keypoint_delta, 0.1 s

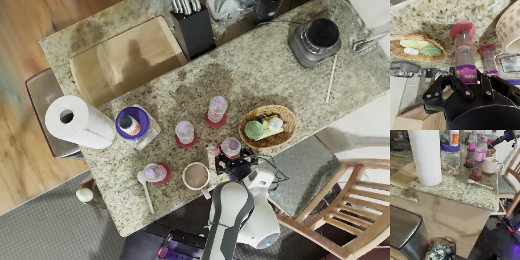R 117 941 98, -19 62 76, -97 0 -24, 59. Camera 1079, 0 99 16, 100 0 0

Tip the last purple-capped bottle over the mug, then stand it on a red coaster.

R499506501462500491537501510
